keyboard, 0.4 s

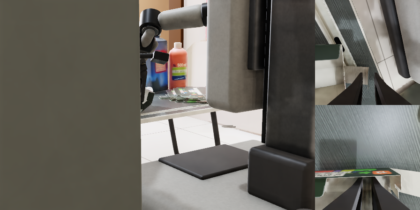R -98 231 1310, -27 96 -3, -23 -3 97, 11. L -48 196 1162, 29 93 -24, 24 -31 -92, 15. Camera 247, 0 18 98, 100 0 0

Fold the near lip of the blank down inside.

L> a2 r15 w2 i7 j2
